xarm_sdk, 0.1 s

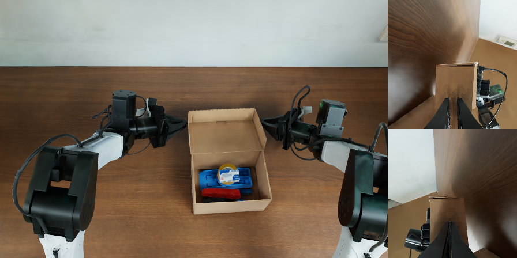R 498 -193 82, 52 78 -35, -41 -14 -90, 1. L 486 34 88, 31 -88 -36, 39 -23 89, 7. Camera 35 17 868, 49 -2 -87, -1 -100 2
right.set_servo_cartesian([498.2, -193.2, 82.3, -111.3, 14.2, -38.9])
right.set_gripper_position(12)
left.set_servo_cartesian([486.4, 34.1, 88.5, 111.9, 15.8, 25.8])
left.set_gripper_position(65)

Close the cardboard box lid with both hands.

right.set_servo_cartesian([499.8, -188.4, 87.2, -110.9, 14.0, -38.5])
left.set_servo_cartesian([493.2, 22.7, 91.6, 111.5, 14.5, 25.2])
left.set_gripper_position(54)
